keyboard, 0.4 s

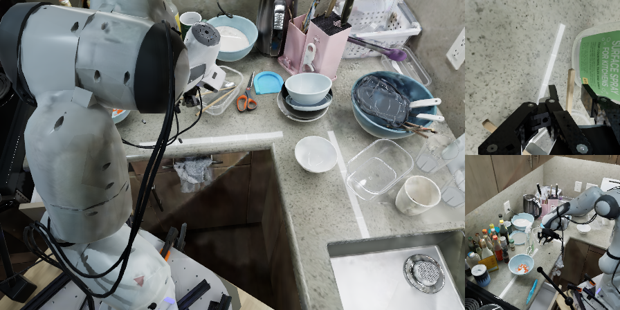R -159 792 734, -30 92 27, -40 -37 84, 34. Camera 880, 0 84 54, 100 0 0

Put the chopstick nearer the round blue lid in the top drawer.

> a1 f4 x34
